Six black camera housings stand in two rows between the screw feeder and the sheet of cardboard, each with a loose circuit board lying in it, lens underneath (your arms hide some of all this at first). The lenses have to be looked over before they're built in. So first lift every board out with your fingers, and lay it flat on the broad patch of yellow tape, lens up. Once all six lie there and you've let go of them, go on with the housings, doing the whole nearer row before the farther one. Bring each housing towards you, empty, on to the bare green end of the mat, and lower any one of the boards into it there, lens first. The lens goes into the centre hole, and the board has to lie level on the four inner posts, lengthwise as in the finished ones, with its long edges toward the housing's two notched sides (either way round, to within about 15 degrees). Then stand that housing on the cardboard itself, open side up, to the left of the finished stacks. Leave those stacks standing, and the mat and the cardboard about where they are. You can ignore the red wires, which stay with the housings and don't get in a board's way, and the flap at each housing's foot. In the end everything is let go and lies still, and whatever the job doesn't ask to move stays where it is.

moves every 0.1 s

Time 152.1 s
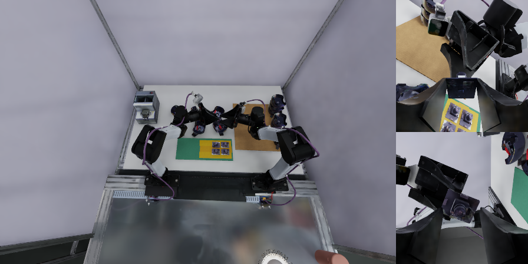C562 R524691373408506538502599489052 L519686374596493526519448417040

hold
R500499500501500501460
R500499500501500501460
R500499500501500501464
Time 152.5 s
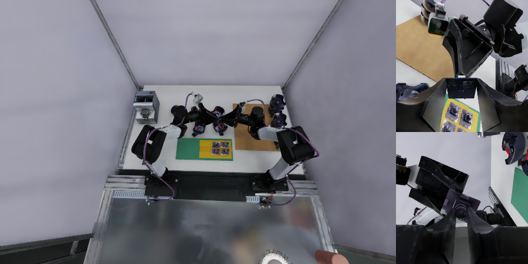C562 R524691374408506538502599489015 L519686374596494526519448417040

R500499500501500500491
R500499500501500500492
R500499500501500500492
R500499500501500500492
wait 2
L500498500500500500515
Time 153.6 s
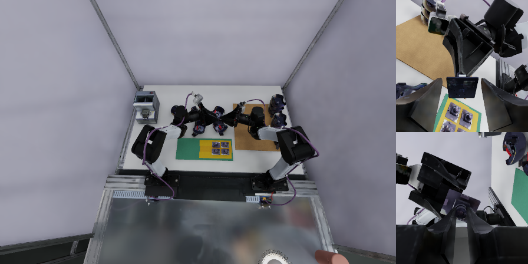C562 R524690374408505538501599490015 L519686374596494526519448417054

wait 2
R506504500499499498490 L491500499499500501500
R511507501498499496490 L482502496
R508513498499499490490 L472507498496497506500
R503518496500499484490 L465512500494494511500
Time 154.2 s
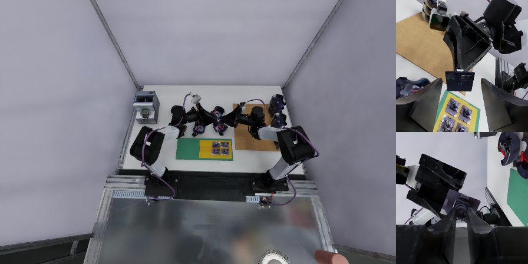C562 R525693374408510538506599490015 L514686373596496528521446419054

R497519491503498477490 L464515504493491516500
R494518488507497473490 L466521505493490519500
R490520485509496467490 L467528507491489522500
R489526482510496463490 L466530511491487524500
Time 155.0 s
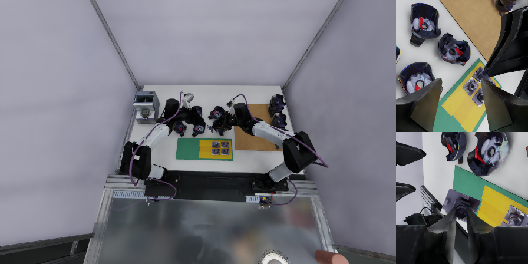C562 R514704366424554537562577515015 L494695378579538547561451437056

R499533484513498452490 L438531517490478539505
R501534486513498452490 L434530518489477540500
R502539488512499451490 L434530518489478540500
R504542487511500450490 L435531518488478539500
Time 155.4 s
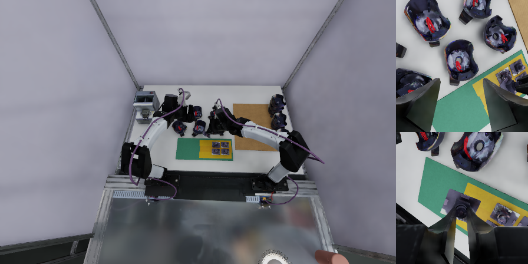C562 R506710361447573543584544531015 L479700383551565557585471456059

R503538489511500454490 L442530516488481535500
R502531491512500459490 L450526513490483530500
R507533495510501471490 L461517511493488523500
R511536499507502480490 L470511509495491517500
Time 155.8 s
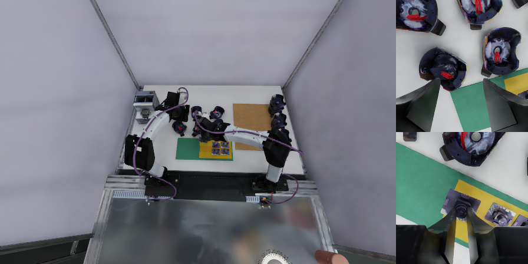C562 R499719356469581550591511539015 L468707385524580555595491472059

R517535502504503488490 L479505508497494512500
R517533502502504492490 L485503508499496508500
R517529501501504494490 L489501508500498506500
R516523501500503495490 L492501507500499504500
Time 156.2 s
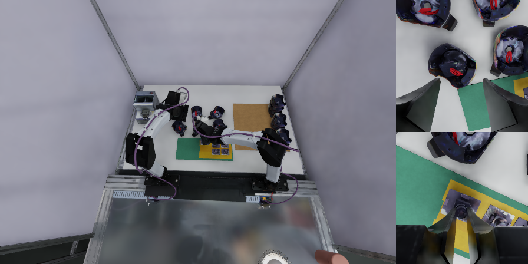C562 R501726356474581552592505539015 L465708386517583554597496475059

R514516501500503496490 L494501507500499503500
R513513501500503496490 L495500507
R513512500500503496490 L495500507
R514512500499503496490 L495500507
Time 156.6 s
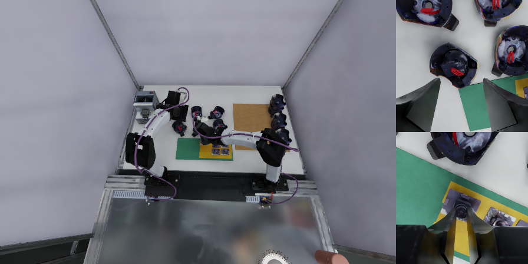C562 R501726357473580553592505539015 L464708386516583554597497475059

R515517499498503494490 L496500506
R515522499497503493490 L496500504
R513523498497502493490 L498500502
R512521498497502494490
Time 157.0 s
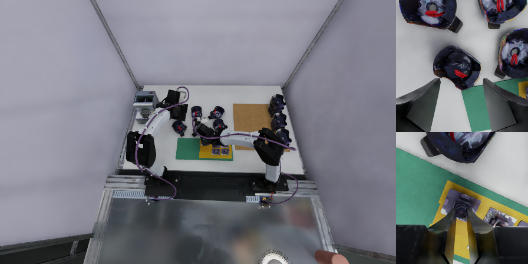C562 R502730357476582552592503539015 L463708387515583554597499476059

R511514498498502495490
R510509499499502496490
R510508499499502497490
R510507500499502497490
R510508500499502497490
R510508499499502497490
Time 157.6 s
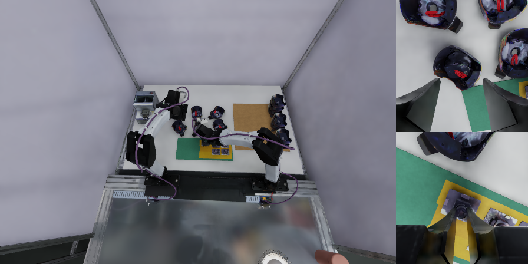C562 R502731356477583551592502538015 L463708387514583554597499476059

R509507499499502497490
R507505500499502498490
R504502500
R503501500
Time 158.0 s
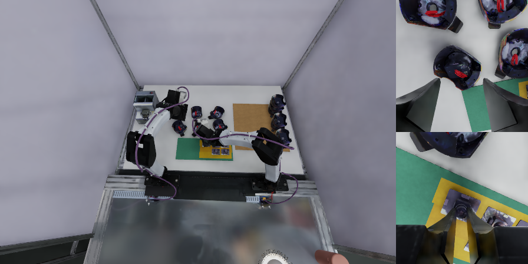C562 R503733356478583552593501538015 L463708387514583554597499476059

R503501500
R503501500
R503501500
R502501500
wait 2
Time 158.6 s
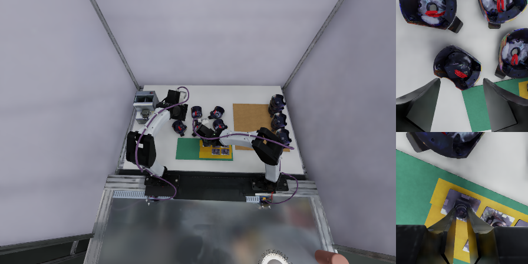C562 R504733356479583551593500537015 L463708387514583554597499476059

hold
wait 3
L499506501501498498500
L498513502502495495500
L496523501502492493500
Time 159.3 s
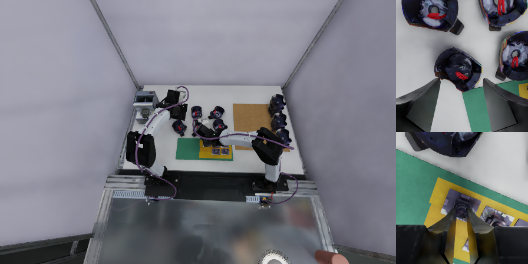C562 R504733356480583551593500537015 L463709389514582555597498477059

L493535498501490491500
L494539494500489490500
L495537495501489489500
L498530497502491490500
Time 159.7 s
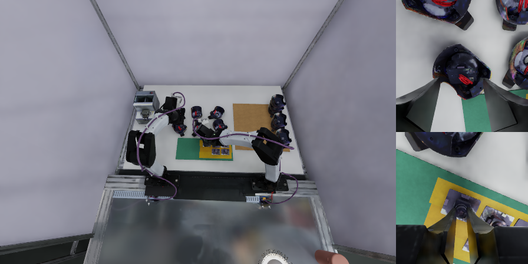C562 R504733356480583551593500537015 L459720387513582555599493488059

L500525497502492491500
L501518497501495493500
L502515496500496494500
L502512496499498495500
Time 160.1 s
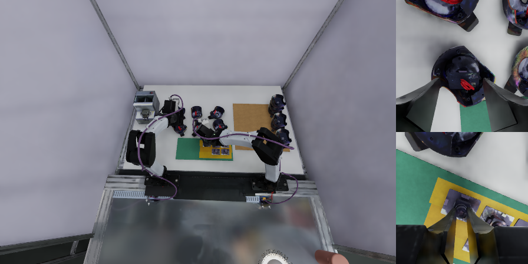C562 R504733356480583551593500537015 L458723387514580558599488493059

L502512494499499496500
L502511493498499497500
L503511492498500498500
L503510492498500498500
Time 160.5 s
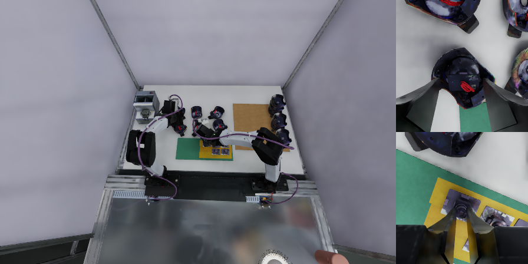C562 R504733356480583551593500537015 L458724387514580559599487494059

L503510492
L502509493
L502505495
L502501499
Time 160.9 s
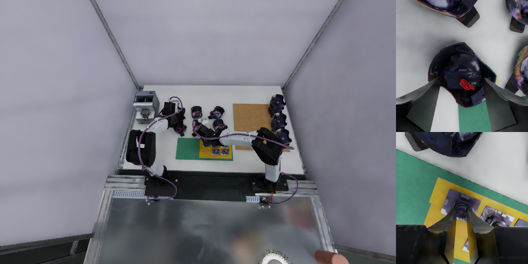C562 R504733356480583551593500537015 L458726385515581557599486494059

hold
hold
hold
hold
hold
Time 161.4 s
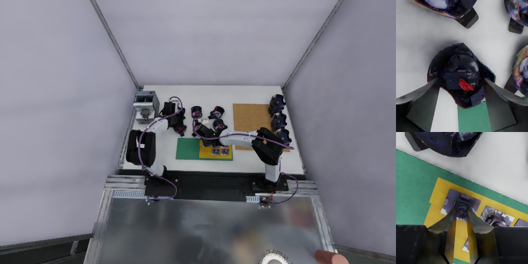C562 R504733356480583551593500537015 L459726386515580557599485494059

R500499500500499500522 L500503499499500500500
R500499500500499500522 L501506500498499500500
R500499500501499500520 L501507500
L501507500497499500500
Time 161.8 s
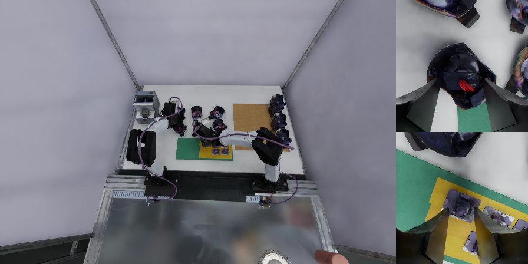C562 R504733356480583551593500537036 L459728386515581556599485495059

L500504500
hold
hold
hold
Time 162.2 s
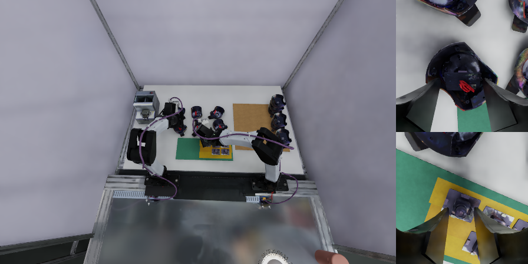C562 R504733356480583551593500537036 L459728385515582555599485496059

hold
hold
L501503503
L501506505498500500500
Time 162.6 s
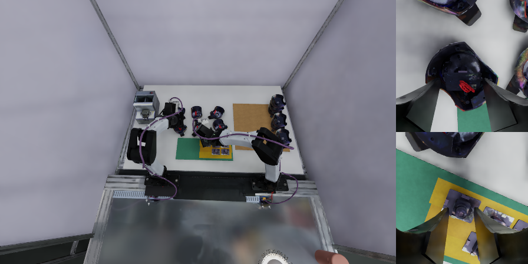C562 R504733356479583551593500537036 L459729385515582555599485496059

L502506506
L502504508499501500500
L502501507
R499498500 L502501505
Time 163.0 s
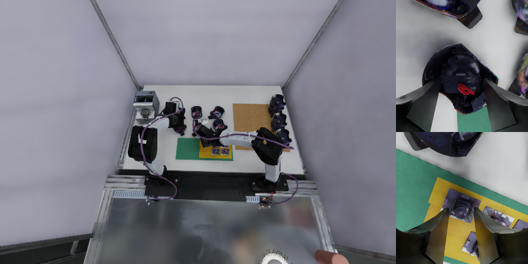C562 R504733356479583551593500537036 L459730387515583554599485496059

L501501503
L501501502
L501501502
L501501502
hold
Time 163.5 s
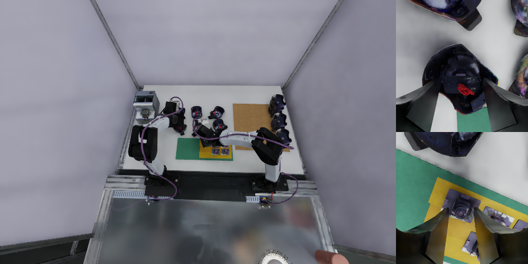C562 R504733356479583551593500537036 L459730387515583554599485496059

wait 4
L500501499
L500497497500500500500
L499492495502500500500
L499489494
L498486492504500500500
L498485492504500499500
L498485492505500499500
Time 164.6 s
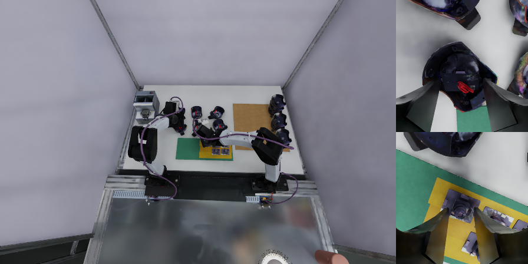C562 R504733356480583552593500537036 L459729387516582554599484496059

L498487494504500500500
L498490495
L498492496
L497492496
L497492496
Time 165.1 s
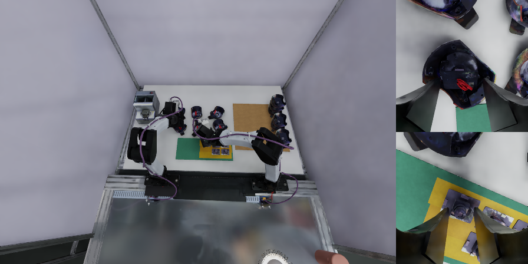C562 R504733356480583552593500537036 L459728386516582555599484495059

L497492496
L498495497
L498499498
L498502499
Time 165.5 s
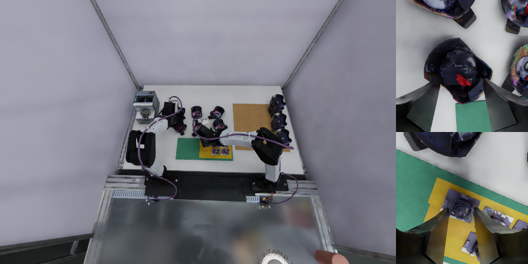C562 R504733356480583552593500537036 L459726386516580557599484495059

L498503499
L499502500
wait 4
L500504503499499500500
L499507506498498499500
L500508507497498499500
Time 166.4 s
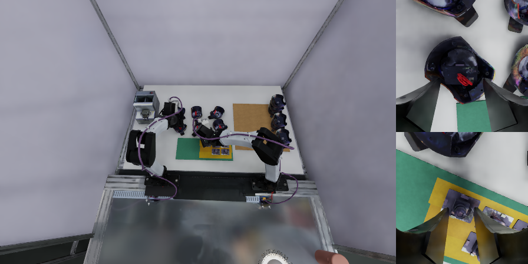C562 R504733356479583552593500537036 L459727385516581556599484495059

L500508508497498499500
L501502509
L502496510
L502495510
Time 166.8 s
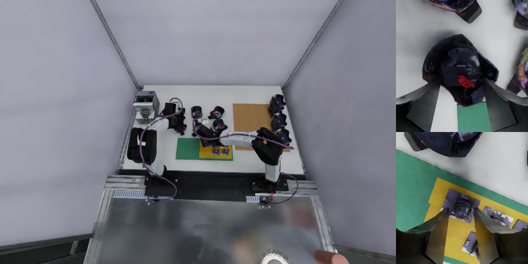C562 R504733356479583552593500537036 L459730385515583554599485496059

L502495510
L501495511
L501495509
L502499509
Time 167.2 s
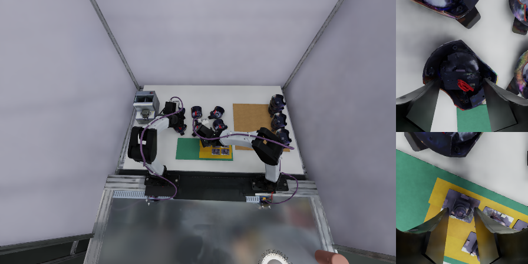C562 R504733356479583552593500537036 L459729387515583554599485496059

L501504507499499499500
L501507506
L501506506498499500500
L501503504
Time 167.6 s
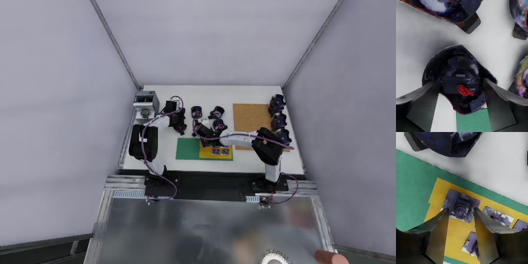C562 R504733356479583552593500537036 L459730389515583553599484496059

L500503502
L500504499
L500504498
L500504498
L500504498
L500503498
